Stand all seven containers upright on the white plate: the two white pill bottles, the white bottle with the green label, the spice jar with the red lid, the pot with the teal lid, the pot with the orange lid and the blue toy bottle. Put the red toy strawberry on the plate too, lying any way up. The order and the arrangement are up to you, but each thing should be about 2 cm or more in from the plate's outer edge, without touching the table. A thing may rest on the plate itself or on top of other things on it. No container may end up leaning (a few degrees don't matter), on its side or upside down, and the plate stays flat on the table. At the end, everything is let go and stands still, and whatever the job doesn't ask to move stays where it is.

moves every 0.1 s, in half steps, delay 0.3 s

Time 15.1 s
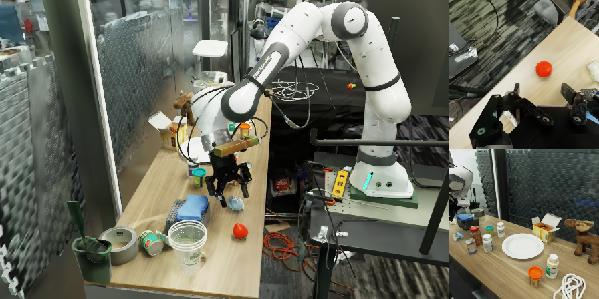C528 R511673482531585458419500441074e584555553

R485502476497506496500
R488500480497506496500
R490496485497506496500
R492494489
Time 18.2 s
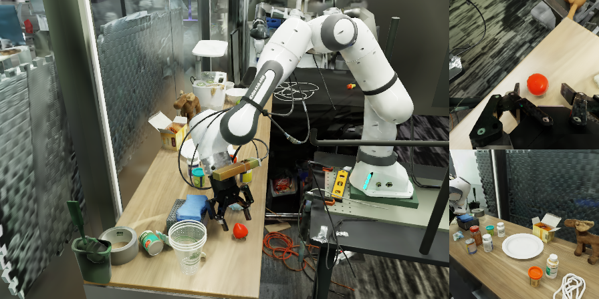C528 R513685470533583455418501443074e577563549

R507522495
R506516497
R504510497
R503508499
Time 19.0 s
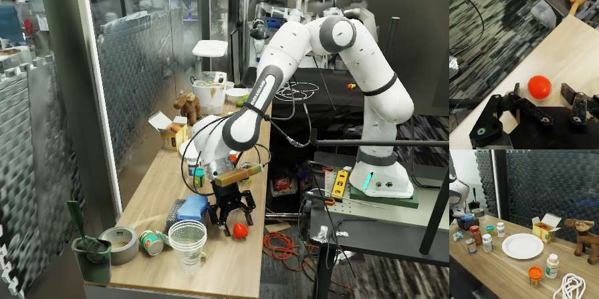C528 R514688468533583455418501443074e576564548

R504498502501500503460
R501496503501500503460
R501494503500500500460
R503496504500500500461
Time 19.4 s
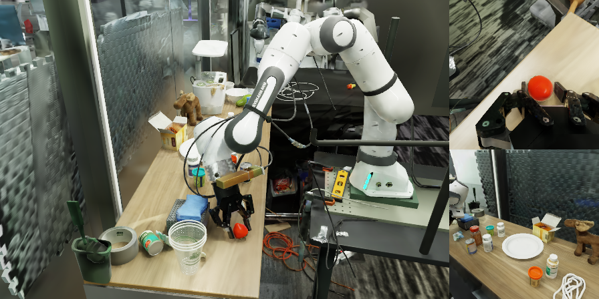C528 R514689468531584455417500444044e576564548

R503496504500500500461
R503496504500500500461
R501496503
hold
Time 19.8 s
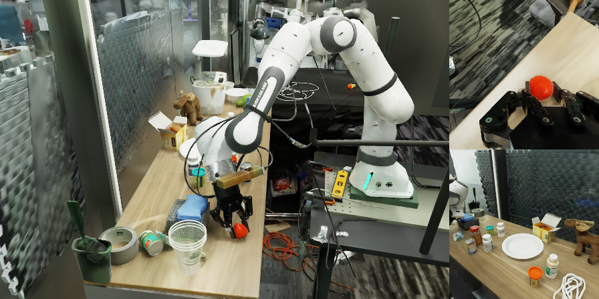C528 R514689468531584455417500444039e576564548

hold
hold
hold
hold
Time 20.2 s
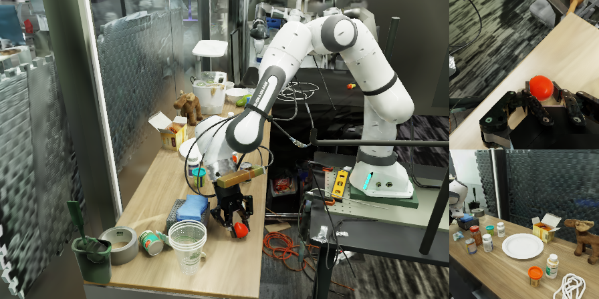C528 R514689468531584455417500444039e577563548

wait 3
R507478504
R514458507
R509424514
R505396521
R493386548
R483386575503496499490
R482412590
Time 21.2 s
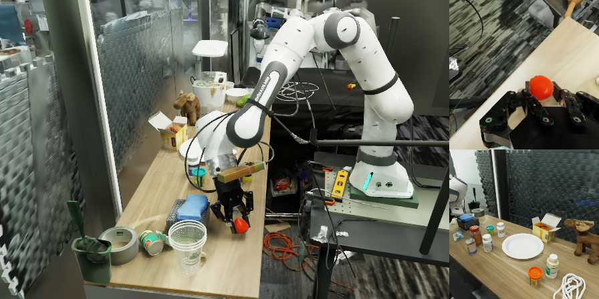C528 R514682469530584454417499444039e580559549

R481434596504496500490
R482454594504494500490
R490474570504494500490
R489482571504492500490
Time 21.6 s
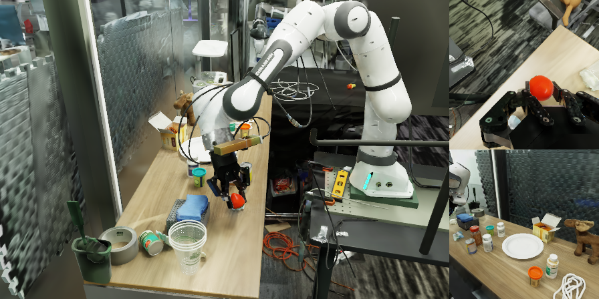C528 R511666480529584455417499444039e587553553

R488484578504492500490
R483482593506490501490
R484484577506492501490
R481484583508492502490
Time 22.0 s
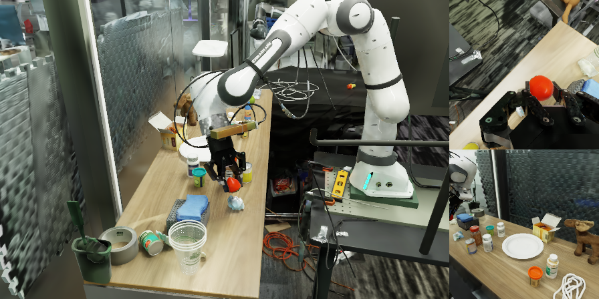C528 R509662490529584455417499444039e590550556

R480484585508490502490
R476484596508490502490
R480486577506490501490
R477488583506490501490
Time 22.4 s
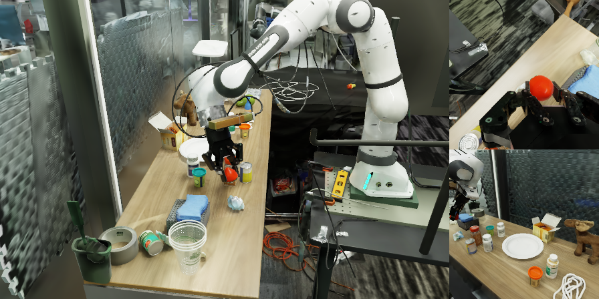C528 R507660501529585456418499443039e591549558

R477490587508490502490
R475492598508490502490
R479492579508490502490
R478494584508490502490
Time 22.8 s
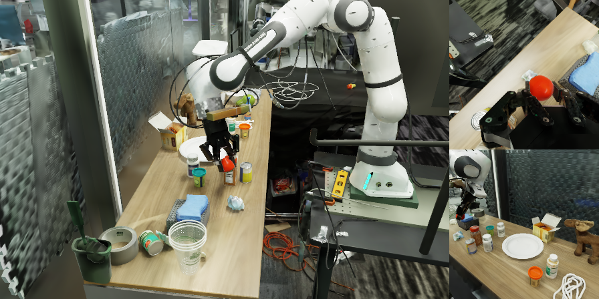C528 R504658513529586457419498442039e592549561

R477494587508490502490
R475496598508490502490
R478498581506490501490
R476500584507490499490
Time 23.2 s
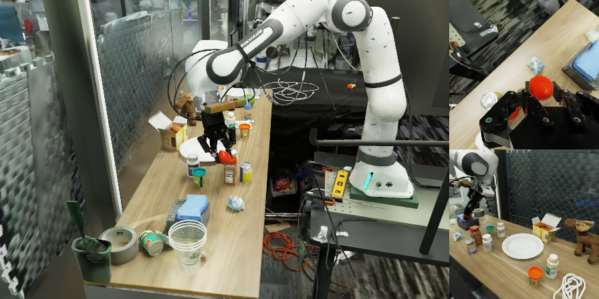C528 R501657524528587459419498441039e592549563

R474502588507490499490
R469506597507490499490
R472508578507490499490
R470514582505490498490
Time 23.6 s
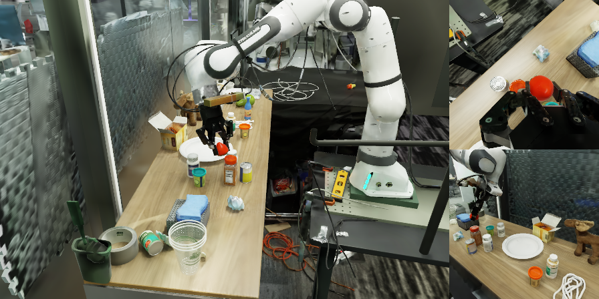C528 R499656535527588461420498440039e592549566

R469516588507490499490
R466518599507490499490
R470516582505492498490
R470518583505492498490
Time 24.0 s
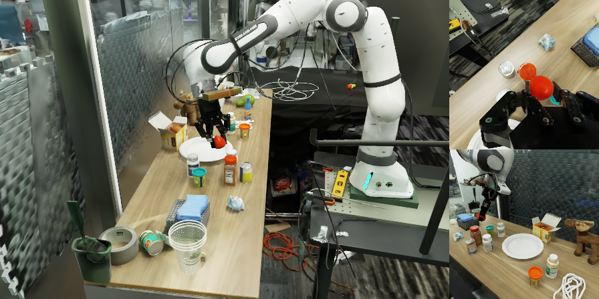C528 R497656548526589463421498438039e591551569

R468522590505490498490
R467524600508490497490
R470522582506490497490
R470526583506492497490
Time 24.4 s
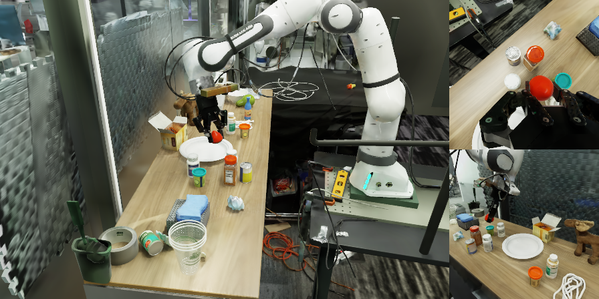C528 R494657558525590464422497437039e589553571

R469528588505492498490
R467532600507490499490
R472528583506492497490
R469534585506492497490
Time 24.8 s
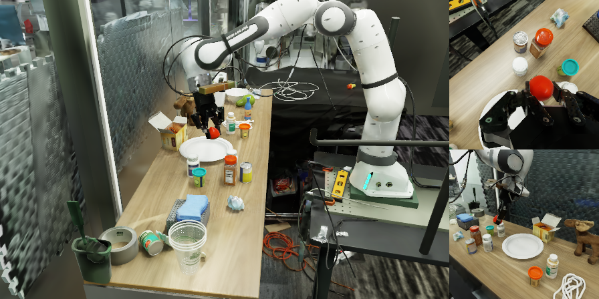C528 R492658568525591466423497436039e587556575

R466540586506492497490
R461548595506490497490
R467544580506492497490
R471556577506492497490
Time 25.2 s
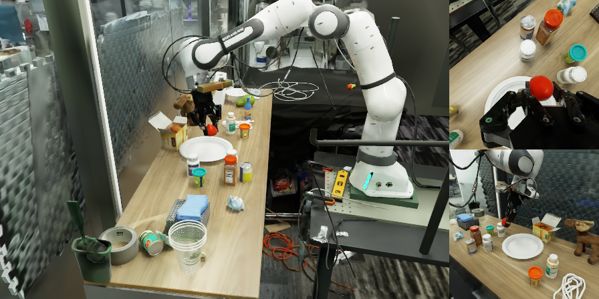C528 R489661579524591467424497436039e584560578

R473568576506492497490
R475572577506492497490
R477580565505492496490
R480582551505494496490
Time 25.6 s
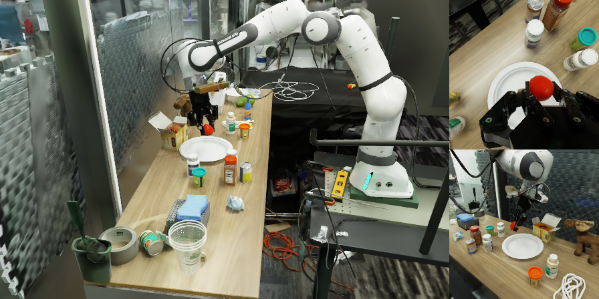C528 R486666589524592468424497435039e580566582

R483578536506494497490
R484570530508494497490
R484554526507494499490
R487546525507494499490
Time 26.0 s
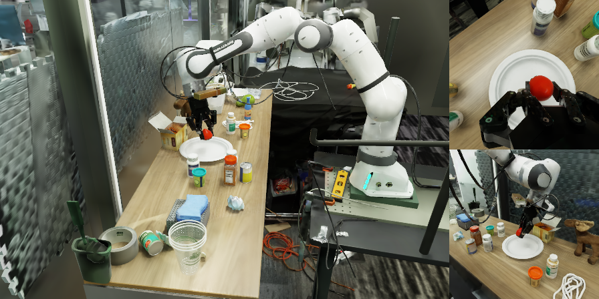C528 R485675595525591467425497434039e576571585

R490540524507494499490
R492540523507494499490
R493542521509494500490
R495542522509494500490
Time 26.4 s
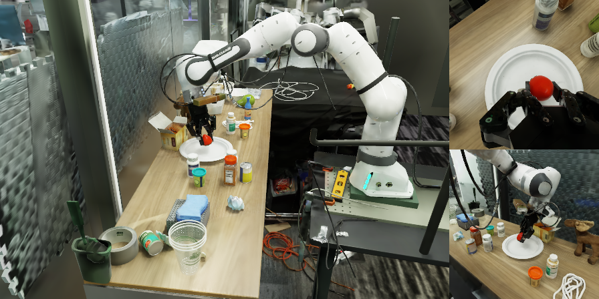C528 R484680595526591467425497434039e575574586

R498544521507494499490
R500540518508494497490
R500536518508494497490
R499530520508494497490
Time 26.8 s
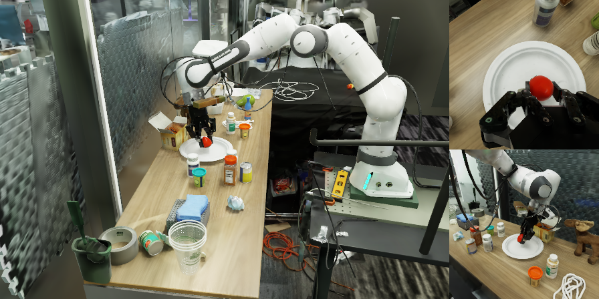C528 R484683595525591467425497434039e574576586

R499526520509494500490
R497524519509494500490
R499524520508494497490
R499522515505496498490
